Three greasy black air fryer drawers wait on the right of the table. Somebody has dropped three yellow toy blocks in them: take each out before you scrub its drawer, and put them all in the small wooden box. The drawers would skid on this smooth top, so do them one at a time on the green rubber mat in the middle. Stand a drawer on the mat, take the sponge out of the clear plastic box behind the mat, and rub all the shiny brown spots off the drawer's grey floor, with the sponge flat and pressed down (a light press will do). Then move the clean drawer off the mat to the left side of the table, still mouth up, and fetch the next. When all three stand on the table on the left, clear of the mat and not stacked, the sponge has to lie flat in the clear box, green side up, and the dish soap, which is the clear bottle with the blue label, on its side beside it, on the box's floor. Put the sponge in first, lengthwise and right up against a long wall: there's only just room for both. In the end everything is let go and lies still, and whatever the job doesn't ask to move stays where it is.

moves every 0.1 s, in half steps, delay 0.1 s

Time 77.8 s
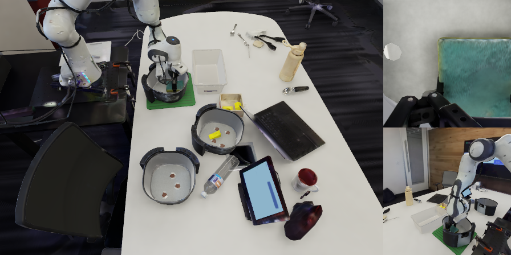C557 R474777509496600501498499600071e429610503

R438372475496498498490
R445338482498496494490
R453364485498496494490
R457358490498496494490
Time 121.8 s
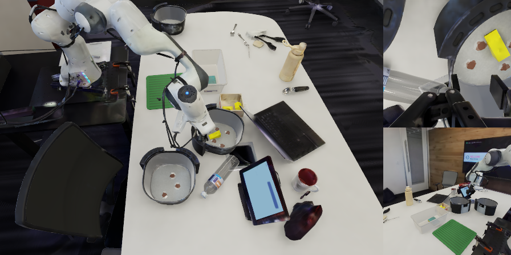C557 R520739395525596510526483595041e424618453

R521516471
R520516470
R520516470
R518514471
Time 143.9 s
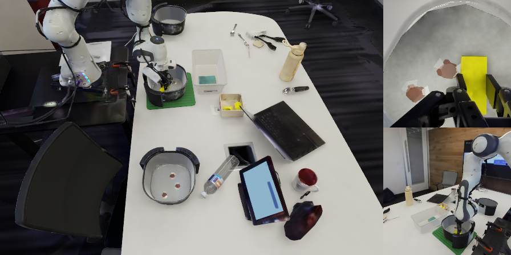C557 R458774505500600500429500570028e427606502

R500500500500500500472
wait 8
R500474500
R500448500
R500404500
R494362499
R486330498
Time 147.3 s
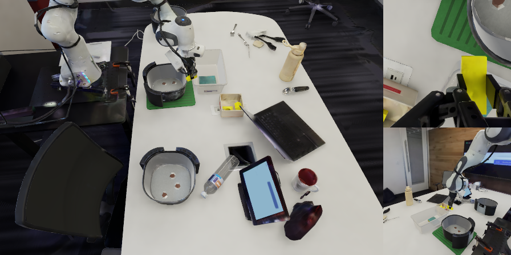C557 R502737491509599505454500589028e415590493

R570506476502522503490
R574506475502524503490
R585506472504526505490
R568506477502520503490
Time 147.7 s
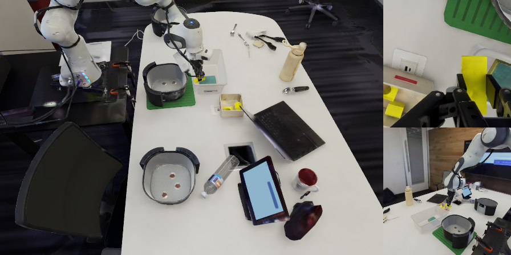C557 R513737487511599506462498593028e420595492

R573506477502520503490
R577506476502522503490
R588506473505524504490
R571504478504520505490
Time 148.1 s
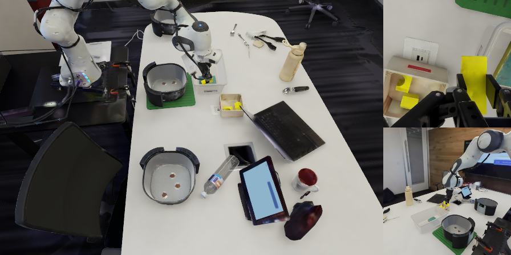C557 R524737484513599507470497595028e424601490

R574506475504522505490
R579508475502522503490
R590506473504524502490
R573506479502520503490
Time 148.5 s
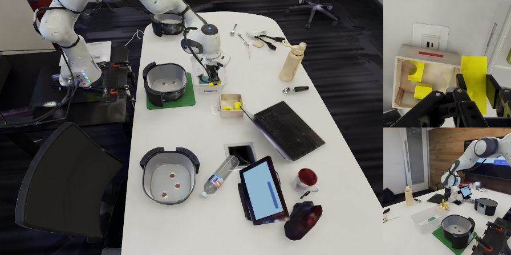C557 R536737479515598509480494598028e429608488

R571512478502520503490
R568514480502520503490
R567514481502518503490
R562514482501518504490
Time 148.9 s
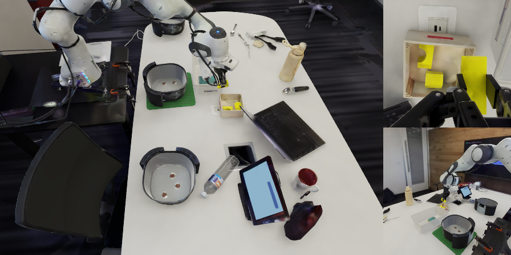C557 R546738476516598510487492599028e433616487

R552512485501516504490
R538510491499512506490
R528514494499510506490
R520514497499508506490
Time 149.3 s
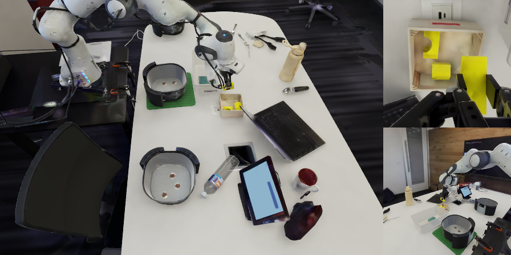C557 R551739474517598511491491599028e435623485

R518516497499508506490
R515516496499508506490
R515516496499508506490
R513516497499508506490
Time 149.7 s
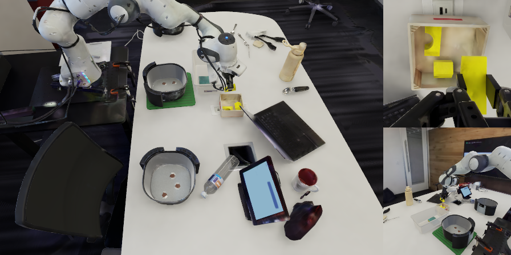C557 R554742473517598511493490599028e437627485

R512514499498508504490
R506508501498506504490
R504504502498506504490
R501500502496504505490
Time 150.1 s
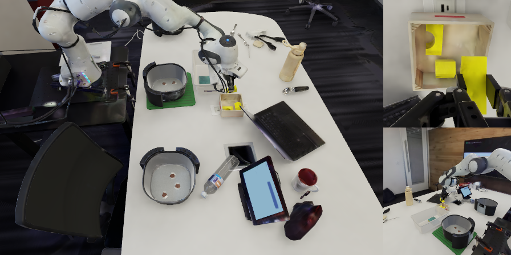C557 R555744473518598511494490599028e437630484

R501498502496504505490
R498498501498504507490
R498500501496504505490
hold
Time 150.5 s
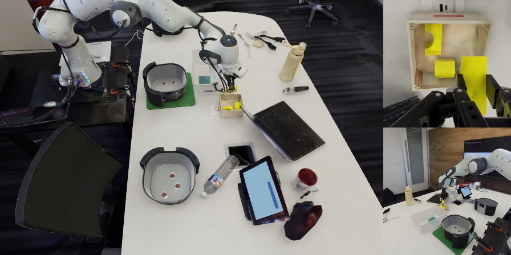C557 R556743473517598512495489599028e438631484

hold
hold
hold
R496500495
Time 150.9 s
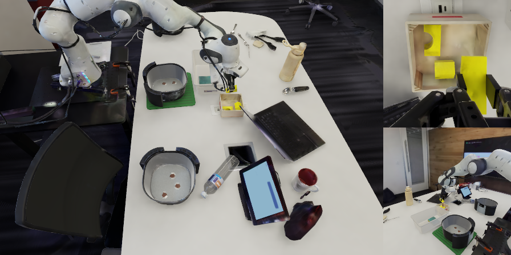C557 R556744474516598510497490599028e438632485

R496498495
R498498497
hold
hold
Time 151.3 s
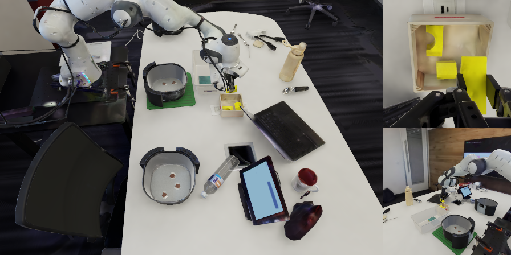C557 R556744473515598509496491600028e438633485

hold
R500518503503500498490
R500538503
R502568506506498495490
R506590508507498492490
R512584509508498491490
R516584508507496490490
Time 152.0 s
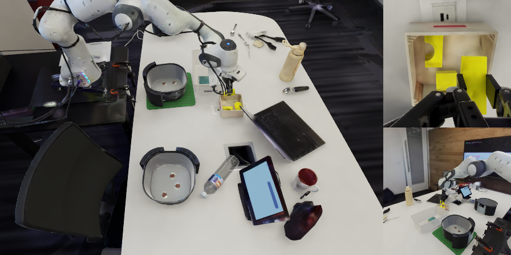C557 R554752474514598510497490599028e439636485

R520580507507496490490
R524574504505496491490
R524572504505496491490
R525566503504496489490
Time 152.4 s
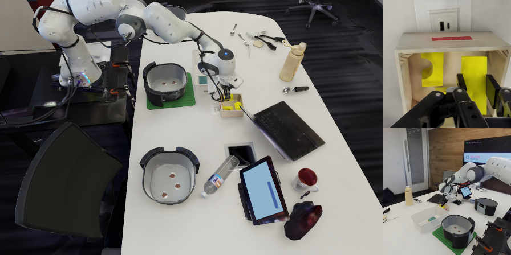C557 R553764474514598511497489599028e439645484

R522560503504496489490
R524540502503496490490
R521522501503496490490
R521508501504496492490
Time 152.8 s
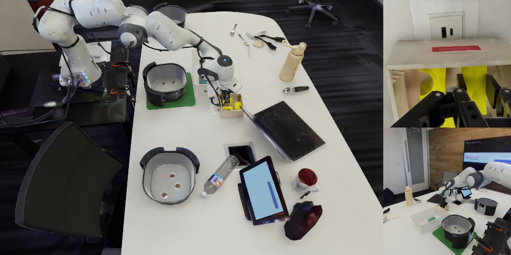C557 R553772474515598511497489599028e439654484

R518502501504496492490
R516500501504496492490
R513502500505496494490
R511502501504498495514
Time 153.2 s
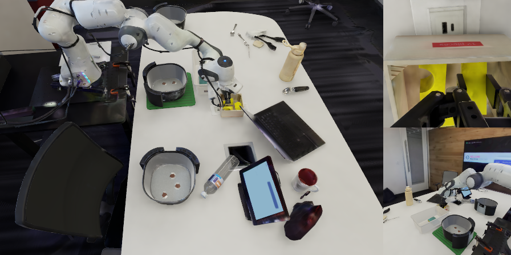C557 R555772474517598512496488599028e439656483

R508504501502498496511
R505504504500498497511
R504502505
R501500504
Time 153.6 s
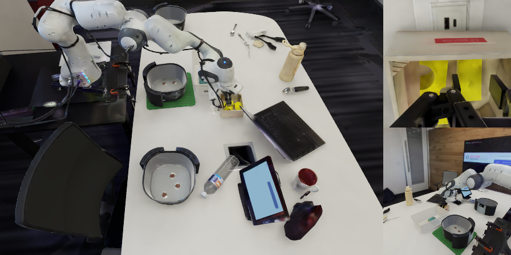C557 R556773474518597513495488599039e439657483

hold
hold
hold
hold
hold
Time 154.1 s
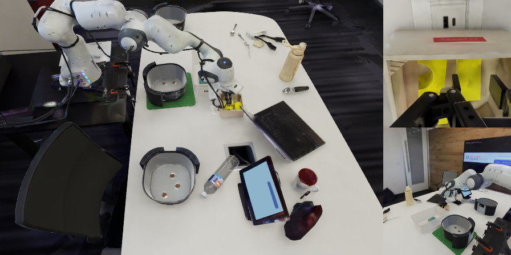C557 R556773474519597513494488599039e439657483

hold
R497480500
R497460500
R497438500
R492422499
R484396499
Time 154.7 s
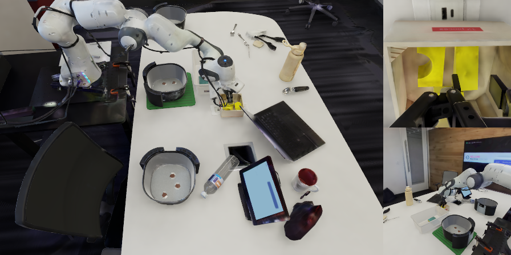C557 R559767474521597513494488599039e439653483

R477376500
R465364510500500507500
R453358521500500510500
R433390544497500515510
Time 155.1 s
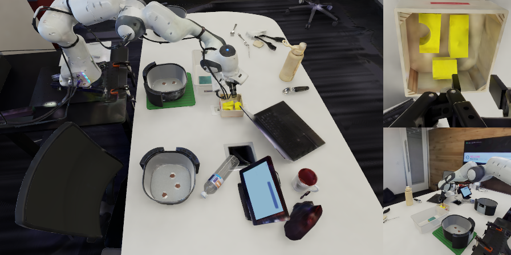C557 R561752475523596513494488599039e439642484

R415422563496502518510
R410454567492504519509
R405478571490504520510
R407490569489506519510
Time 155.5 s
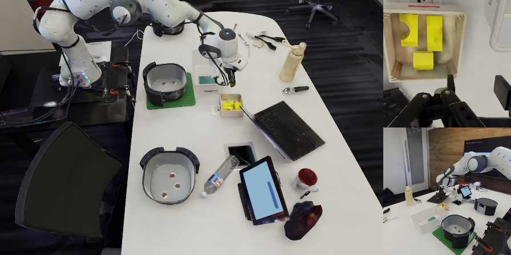C557 R556740485519597513493488599050e437627488

R409494568488506517509
R428492541490506513500
R429490539489506511510
R431488541487506513510
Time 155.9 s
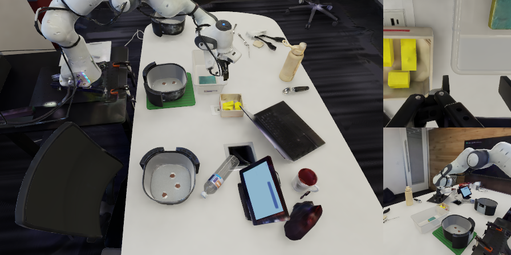C557 R547741498512599512493489599061e435620496

R425488550485506514508
R438488538487504510500
R435492543487504510509
R433494544487504510509
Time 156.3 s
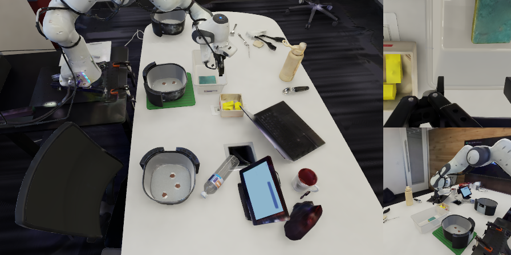C557 R541741507508599509494492599071e433617501

R429498552486506511507
R430516554486506511507
R432532553486504511507
R437544546487504510506
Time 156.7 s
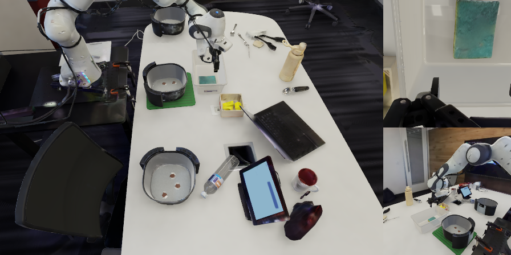C557 R535743517504600506494494600083e431615506

R451558525488504507500
R468566507488506504500
R480566493490506503500
R487560487491504502500
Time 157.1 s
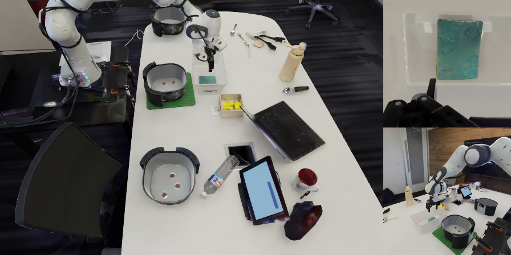C557 R528752524500600504495496600086e431618510

R493550488491504502500
R500530490493504500500
R505522494494504499500
R505518494494504499500
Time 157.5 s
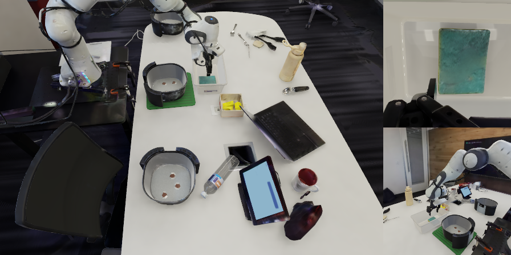C557 R526758523500600503495497600086e433621511

R505520494494504499500
R504522495494504499500
R504524495494504499500
R504526495494504499500
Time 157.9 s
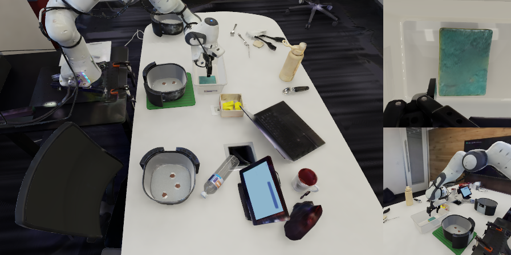C557 R526760523500600502495498600086e433623511

R504522495494504499500
R504516495496504501500
R503508498496504501500
R503504498
